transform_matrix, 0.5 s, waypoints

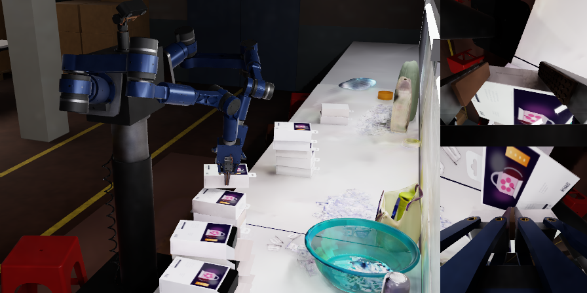R 389 -98 207, -16 31 -94, -93 -36 4, 0. L 335 35 193, -19 -21 -96, 90 35 -26, 71. Camera 934 -1679 946, -32 88 -34, 94 34 0
right matrix: 0.324 -0.933 -0.156 0.389 -0.881 -0.358 0.310 -0.098 -0.345 0.037 -0.938 0.207; gripper: 0.000
left matrix: -0.388 0.901 -0.194 0.335 0.913 0.347 -0.215 0.035 -0.126 -0.260 -0.957 0.193; gripper: 0.071

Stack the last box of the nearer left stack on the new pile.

right matrix: 0.524 -0.823 -0.218 0.398 -0.783 -0.567 0.256 -0.107 -0.335 0.037 -0.942 0.209
left matrix: -0.592 0.796 -0.127 0.317 0.793 0.548 -0.266 0.006 -0.142 -0.258 -0.956 0.195; gripper: 0.070
